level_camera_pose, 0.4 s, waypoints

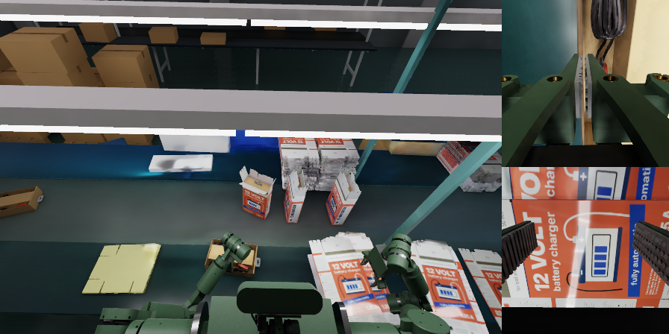R 534 1062 355, 5 100 1, 11 1 -99, 84. L -84 1219 431, -1 100 -2, 15 2 99, 2. Camera 1292, 1 72 69, 100 -1 0
R633765339505600501511501401084 L479805358499600498515502599002

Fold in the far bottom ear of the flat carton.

R634765339505600501511501401085 L486805356499600498515502599000
